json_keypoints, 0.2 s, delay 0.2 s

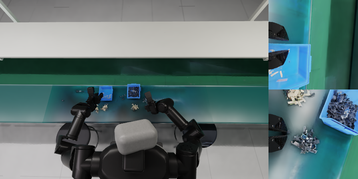R 447 -102 16, 35 13 -93, 37 -93 1, 7. L 553 335 51, 71 -4 -71, 1 -100 7, 22. Camera 33 -15 1297, 41 2 -91, 1 -100 -2
{"right": {"points": [404.3, -118.1, 126.6, 441.8, -89.4, 15.4, 451.9, -114.9, 15.6]}, "left": {"points": [468.4, 340.0, 135.4, 553.3, 313.5, 52.1, 552.9, 355.7, 49.0]}}

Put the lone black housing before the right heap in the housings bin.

{"right": {"points": [404.9, -117.2, 126.7, 443.2, -91.4, 15.5, 450.6, -110.0, 15.5]}, "left": {"points": [468.4, 338.9, 135.4, 553.4, 308.8, 52.4, 552.8, 358.3, 48.7]}}
